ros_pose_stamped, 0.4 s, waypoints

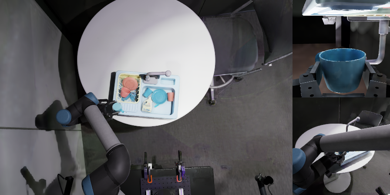R 562 255 177, 21 -98 0, 98 21 0, 51. Camera 413 88 1475, 15 -1 -99, -5 -100 0
pose: {position: {x: 0.5618, y: 0.2555, z: 0.1773}, orientation: {x: 0.444, y: 0.550, z: -0.447, w: 0.548}}
gripper: {position: 0.0508}

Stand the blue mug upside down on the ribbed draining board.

pose: {position: {x: 0.5599, y: 0.2085, z: 0.1388}, orientation: {x: 0.463, y: 0.541, z: -0.452, w: 0.538}}
gripper: {position: 0.0109}
